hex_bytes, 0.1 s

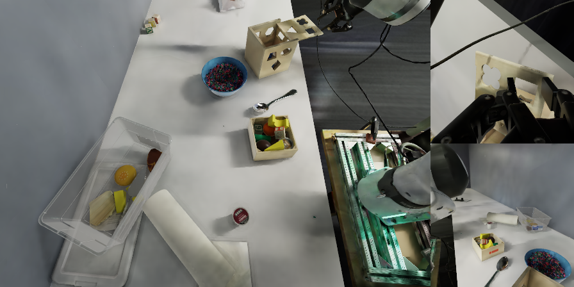R 385 461 724, -27 82 50, 40 57 -72, 36. Camera 627, -2 89 45, 100 2 0

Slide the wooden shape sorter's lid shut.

83B7FE80880080080097E
